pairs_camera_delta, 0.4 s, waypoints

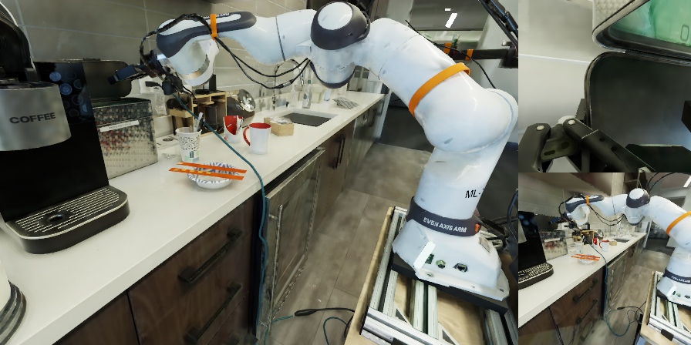R -460 -298 813, -93 32 16, -3 40 -92, 88. Camera 351, 5 -91 -41

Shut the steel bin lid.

position x=+54 y=+14 z=+6 rotation rx=-0.2 ry=+2.8 rz=-3.0 grip=-1
